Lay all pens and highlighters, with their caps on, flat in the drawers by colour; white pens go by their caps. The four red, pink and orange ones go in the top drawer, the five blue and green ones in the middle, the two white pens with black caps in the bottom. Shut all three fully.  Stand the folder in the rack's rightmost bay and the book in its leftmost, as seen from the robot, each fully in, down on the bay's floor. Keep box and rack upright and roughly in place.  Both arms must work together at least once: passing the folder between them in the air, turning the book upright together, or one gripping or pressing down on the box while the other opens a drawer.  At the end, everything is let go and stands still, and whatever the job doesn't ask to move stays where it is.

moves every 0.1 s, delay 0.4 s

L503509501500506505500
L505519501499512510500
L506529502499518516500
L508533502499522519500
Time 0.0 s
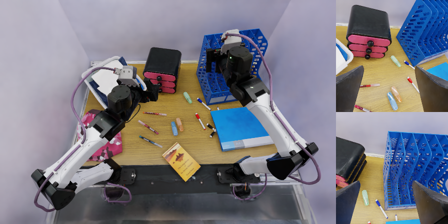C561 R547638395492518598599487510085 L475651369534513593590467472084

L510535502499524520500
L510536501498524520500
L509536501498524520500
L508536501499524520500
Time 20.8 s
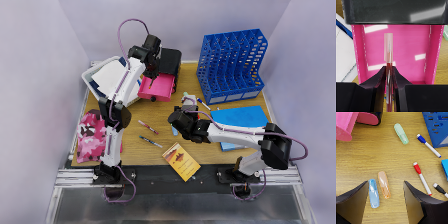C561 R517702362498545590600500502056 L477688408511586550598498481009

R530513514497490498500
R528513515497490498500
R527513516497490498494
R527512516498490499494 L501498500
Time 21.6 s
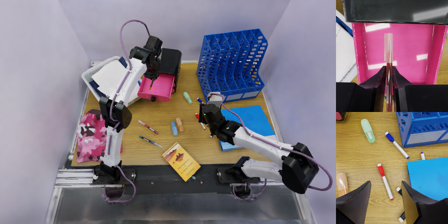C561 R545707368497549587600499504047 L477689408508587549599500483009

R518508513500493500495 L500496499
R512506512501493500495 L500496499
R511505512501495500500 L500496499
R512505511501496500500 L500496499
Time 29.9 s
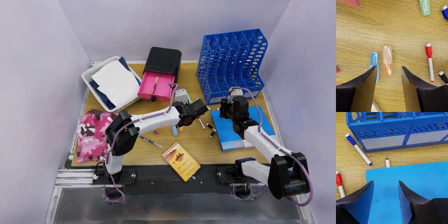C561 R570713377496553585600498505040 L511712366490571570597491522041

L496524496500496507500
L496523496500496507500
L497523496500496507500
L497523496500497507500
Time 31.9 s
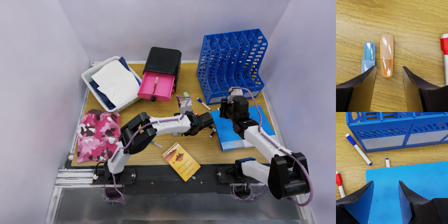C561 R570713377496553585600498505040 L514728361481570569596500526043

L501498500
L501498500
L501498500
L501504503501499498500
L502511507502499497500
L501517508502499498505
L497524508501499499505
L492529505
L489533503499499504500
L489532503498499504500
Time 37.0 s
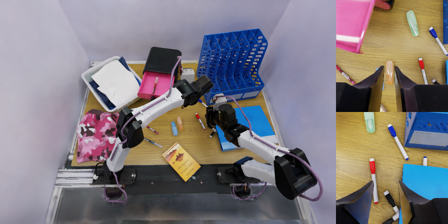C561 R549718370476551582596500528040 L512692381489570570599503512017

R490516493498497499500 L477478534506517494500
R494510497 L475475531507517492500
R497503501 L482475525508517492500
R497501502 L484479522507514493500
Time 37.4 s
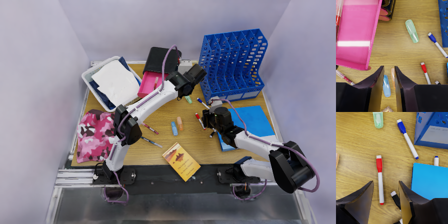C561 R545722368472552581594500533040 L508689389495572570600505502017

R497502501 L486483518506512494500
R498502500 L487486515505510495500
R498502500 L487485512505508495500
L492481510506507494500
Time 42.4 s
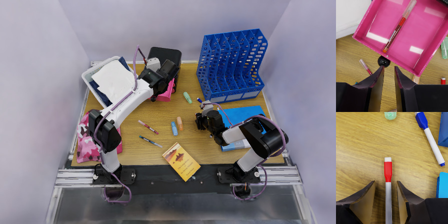C561 R539737373466551579592501539030 L478684384475572565593499537017

R506509496497499498500 L483535477504481501505
R505509496497499498492 L486535481504485501505
R505509495497500497492 L487540482503487502500
R505509495497500497492 L489543483503488503506
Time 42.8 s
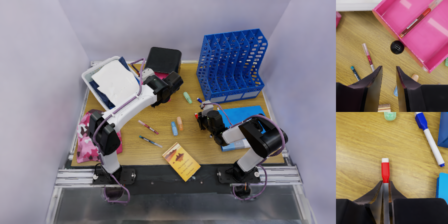C561 R539737373466550580592501539010 L475690374462572558579493560022

R505509495497500497492 L490544484503489503506
R504509495497500497492 L490547485502490504500
R507505491494501496492 L488550484501490506500
R508502488492501495492 L487547484500491506500
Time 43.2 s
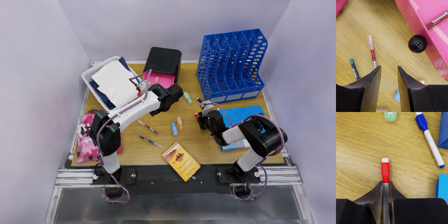C561 R539737374465550579592501540009 L473702368455573552569492572028

R509500486491501494492 L488540484500493506500
R506492490493501496492 L487531485499496506506
R503488495496501498492 L487524486498497507506
R501484499499501500492 L486521485497499508500
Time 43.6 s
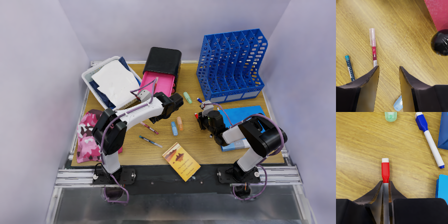C561 R539737373465550579592500540009 L472716365450572547561492579032

R499481502 L485519485496499508500
R497481505503501502492 L485516484496500508500
R496478507504501502492 L486511486497500508500
R495475509505501503492 L487509487497501507500
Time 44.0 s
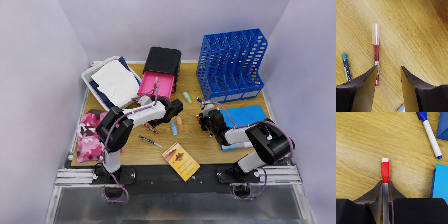C561 R541737370467556576592500540009 L472722364447572545558492581038

R494472509506501504492 L487508487497501507500
R493470511507501504492 L487508487497501507500
R492467513509501505492 L486507486497501507500
R491468515509501506492 L488506488497501507500
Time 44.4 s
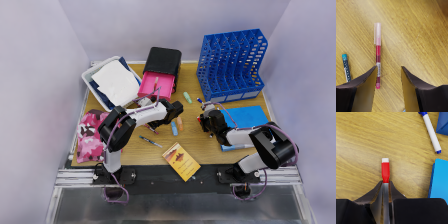C561 R542737368468559574591499540009 L471725363446572544557493582038

R490468516510501506492 L491501493499500505500
R490469517510501506492 L494498497500500504500
R489468518510501506492 L494498499500500503500
R489468518511501506492 L495499500
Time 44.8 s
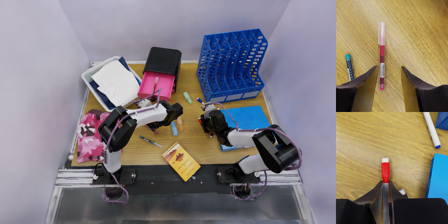C561 R543736366469561573591499540009 L470727361445571543558496582038

R489468518511501506492 L497499500
R490471517510501506492
R493478513507501505492
R495487508505501503492
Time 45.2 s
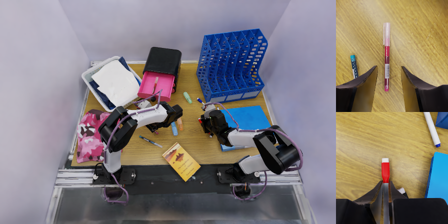C561 R543736366469561573591499540009 L468727360443570542558498582038

R497494504503500502492
R498498502
hold
hold
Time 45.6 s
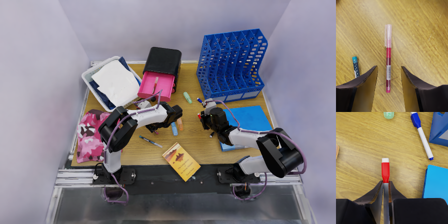C561 R542730370467555577592499540009 L468727360442570542558499582038

R500503498
R500504497
R500504497
R500504497
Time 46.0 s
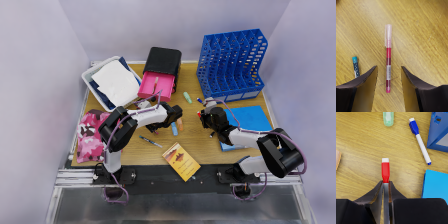C561 R541728371467552579592499539009 L468727360442569542558499582038

R500504497
R500504497
R501504498
R501504498 L500507503501501499500
R501504498 L499515506502502497500
R501503498 L496521505502502498500
R501503498 L494524505
R501502499 L495519506
R501502499 L497518506502500499500
R501502499 L498516506
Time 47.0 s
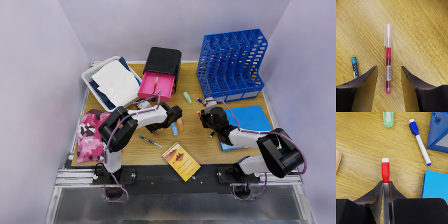C561 R541728371467552579592499539009 L467729359443570543559499581038

L499516505
L497516503
L496516502
L496514502
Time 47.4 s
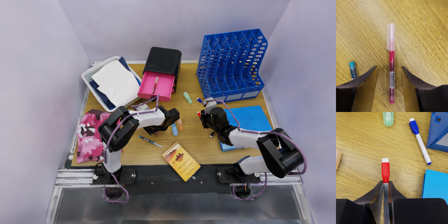C561 R541728371467552579592499539009 L466734359443570544559498581038

L496512501500500501500
L497512500499499500468
L498512499498499499468
L499512499498499498478
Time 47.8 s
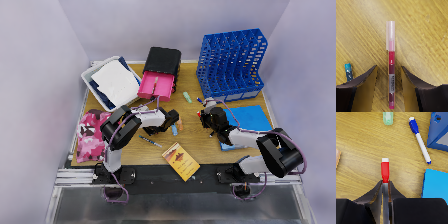C561 R541728371467552578592499539009 L465738360443569544559498580038

L501512499499498497500
L501512499499498497500
L500512499499498497500
L500511498498498498500
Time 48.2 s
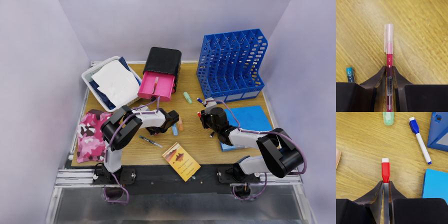C561 R541728371467552578592499539009 L464738360442568545560499580009

L500511498498498498500
L497497495495499500500
L494482493493499503500
L499463494492502503500
L504444496492505502500
L510427504493511499500
L510418508494515498500
L507415509493516498500
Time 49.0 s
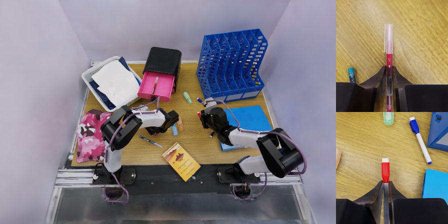C561 R541728371467552578592499539009 L463737359440567543560502580009

L503418509492516499500
L502423509492517499500
L503426509492518499500
L507430512493521498500
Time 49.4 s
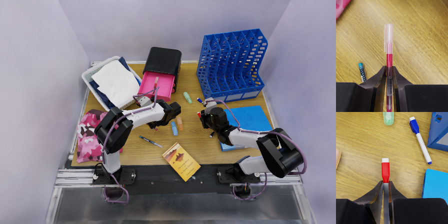C561 R541728371467552578592499539009 L467720362444569546567505574009

L510433517493523497500
L513444523493526496500
L516455529493528496500
L519473533493530497500
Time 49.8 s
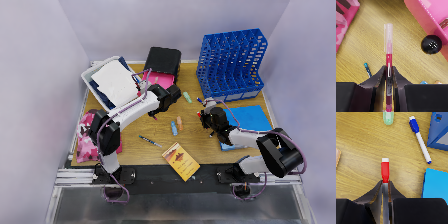C561 R541728371467553578592499539009 L469699367452572550577507564009

L523485537493530497500
L525491539494531495500
L527491541496531493500
L527492540498531492500
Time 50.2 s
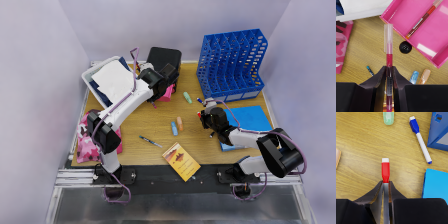C561 R541728371467553578592499539009 L472682375466576555588506546009

L527492539499530491500
L524490529501523492500
L523492527502522492500
L521492523503521492500
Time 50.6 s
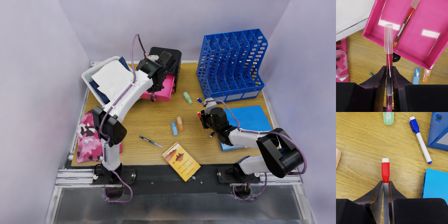C561 R541728371467553578592499539009 L475683386479582553597510523009

L519491524503519491500
L517490525504515491500
L515490524505512492500
L514489521505510492500
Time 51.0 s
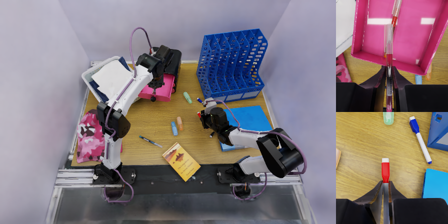C561 R541728371467553578592499539009 L479687393493587549600508500009

L514488519505509493500
L513485517506507492500
L512485517506506493500
L511486516506506493500
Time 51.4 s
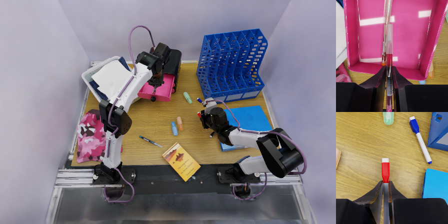C561 R541728371467553578592499539009 L480689396499588547599506491009

L511487518506507493500
L510488515505506493500
L511485514506505493500
L511483512507504493500
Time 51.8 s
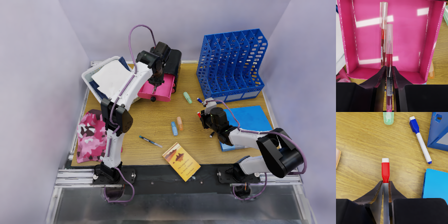C561 R541728371467553578592499539009 L481690399502589547599505487009

L512482511507503493500
L511482511507503493500
L511482511507503493500
L510483510507502494500
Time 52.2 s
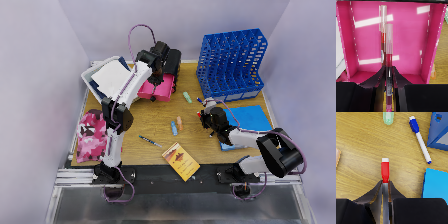C561 R541728371467553578592499539009 L480691400503589545599505484009

L507488507505501496500
L503492504503501497500
L501495501
L500497500
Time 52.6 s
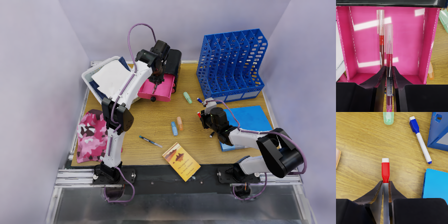C561 R541728371467553578592499539009 L482689401506588548598502482009

L499497499
L498498498
L498498498
L498498498
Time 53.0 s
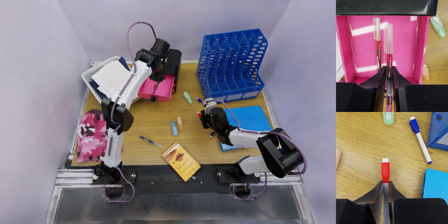C561 R541728371467553578592499539009 L484688403510586550598500481009

L498498498
L498498498
L498498498
L499498498
L499498498
hold
L499501499
L499503499
L500503499
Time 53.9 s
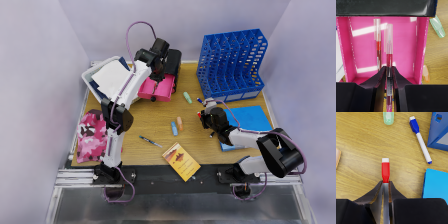C561 R541728371467553578592499539009 L484687403510586551598499481009

L499503499
L502510504501500500500
L504517508503500499500
L503527507502500499500
L503529508502500499500
L504518514502500499500
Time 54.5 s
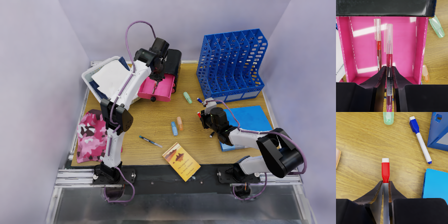C561 R541728371467553578592499539009 L483686403510585551598499481009

L504508520502500499500
L507499529505500498500
L511500536508500497500
L511508530509500498500
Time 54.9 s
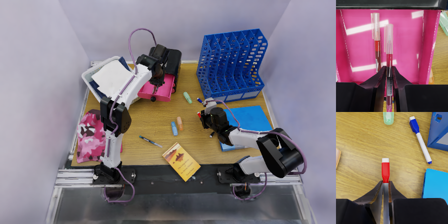C561 R541728371467553578592499539009 L483696402509587548598501481009

L511512525511500497500
L509514519512500497500
L506512513513500497500
L505500511516500496500
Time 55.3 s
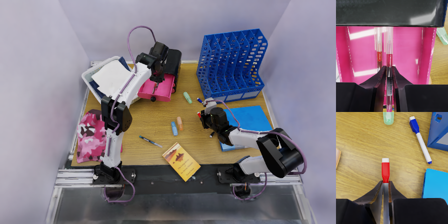C561 R541728371467553578592499539009 L484694409511584554598499482009

L506493511518499496500
L506496510517499497500
L506500510516499497500
L506505505512500498500
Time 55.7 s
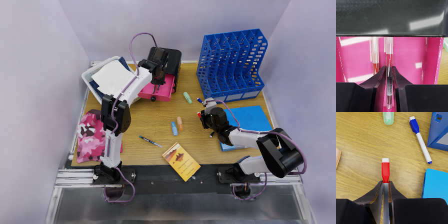C561 R541728371467553578592499539009 L484702410512580558598499481009

L506507500509501499500
L507504501506501500500
L507502501504501501500
L507501502502500501511
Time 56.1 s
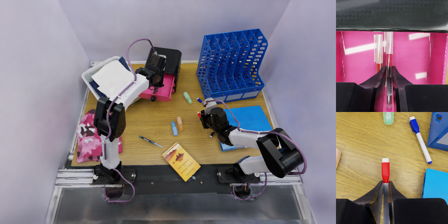C561 R541728371467553578592499539009 L482704410513574566598498482009

L507502501502500501511
L507502501502500501509
L507502501
L506502501
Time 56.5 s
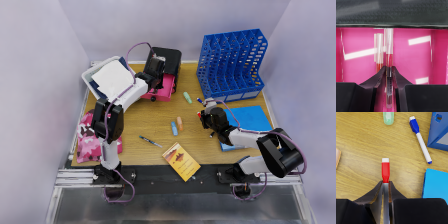C561 R541728371467553578592499539009 L482704410514571569598498482010

L504503501
L501504501
L500505501
L496494494496499502500
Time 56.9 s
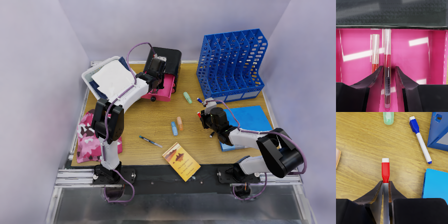C561 R541728371467553578592499539009 L483704410514570570598499482019

L492483487493499503500
L492469482494497503500
L493453482497496501500
L494444481501494499500
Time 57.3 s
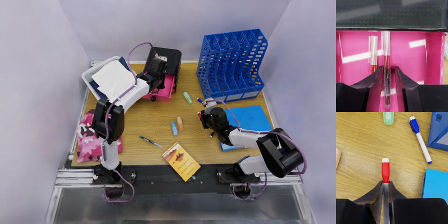C561 R541728371467553578592499539009 L484703410513569571598500482019

L495453483501494498500
R498494502497504499492 L495458474503491497500
R496489504495508497492 L496465465503488496500
R494484506493511496492 L497471457503487496500
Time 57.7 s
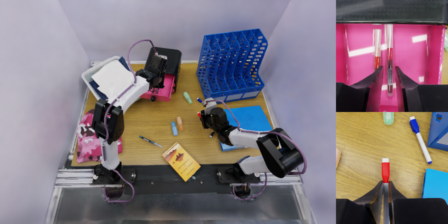C561 R541728371467553578592499539009 L482699407510573568598503483019

R487473512496511497492 L497480451502487496500
R487470513497511498492 L495488450501486497500
R487471513498510498492 L493495451500485498500
R486472513498510498492 L495504452499486497500
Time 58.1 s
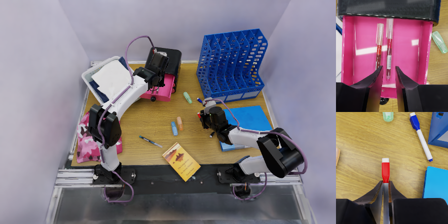C561 R540728371469556577593500538009 L483689401507570571599502489019

R485472513498509498492 L496510453500486497500
R486472512498509498492 L495514457500487497500
R487472512498508498492 L496520462501488497509
R488473511498508498492 L496525468501489497509
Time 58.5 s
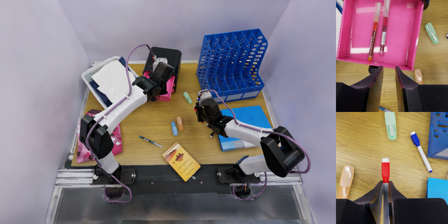C561 R534718375474557578595500531009 L485684386503568574600499496019

R487473511498508498492 L496530471501489496507
R487474510499508498492 L499530475502489495506
R488474510499508498492 L500530476502490495506
R489475509499508498492 L501529477503490495500
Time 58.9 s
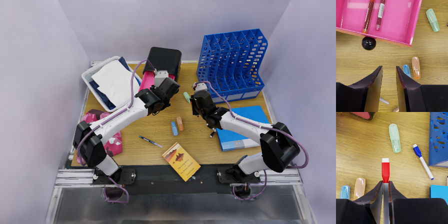C561 R528709380479557579597500526009 L487690372499568573600497503025

R494482506499506498492 L499519485503491496500
R494482506499506498492 L499519485503491496505
R494482505499506497492 L498521485502491496505
R489477509500506498492 L497530478501491498500
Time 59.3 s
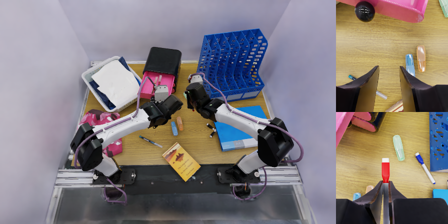C561 R522701384482558579598500522009 L487703362496569572600497509033

R491480506500505498492 L496524483501493499500
R492479506500506498492 L497525483501493500505
R492478507500507498492 L496529483501493501505
R491478508500507498492 L495530483500494502500
